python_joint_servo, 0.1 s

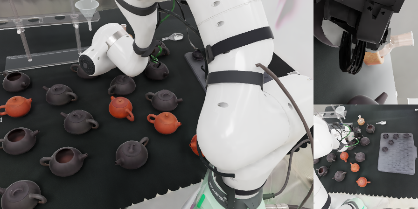R joints 12 43 4 -108 -106 116 8, 727 68 51, 79 -34 -51, 41 91 2, 67, tips -11 -85 261, -13 10 267, -38 -48 187, -55 -49 184, -73 -50 175. Camera -247 307 724, 66 -27 -70, -35 -94 4
arm.servo_j([0.213, 0.753, 0.077, -1.880, -1.846, 2.027, 0.131])
arm.gripper.move(0.067)
arm.move_thumb(-0.011, -0.085, 0.261)
arm.move_index(-0.013, 0.010, 0.267)
arm.move_middle(-0.038, -0.048, 0.187)
arm.move_ring(-0.055, -0.049, 0.184)
arm.move_little(-0.073, -0.050, 0.175)

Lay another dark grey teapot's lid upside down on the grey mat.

arm.servo_j([0.214, 0.745, 0.078, -1.889, -1.846, 2.023, 0.126])
arm.gripper.move(0.072)
